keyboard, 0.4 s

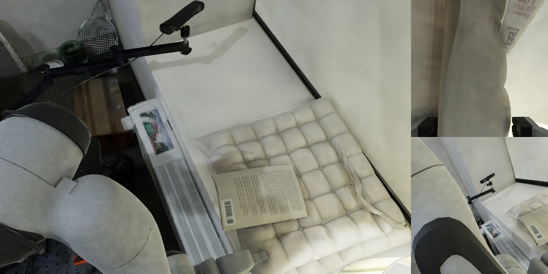R 128 853 174, 93 5 36, 5 -100 2, 66. Camera 938, 0 85 52, 100 0 0

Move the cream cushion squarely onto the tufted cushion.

> a11 r1 s2 x1
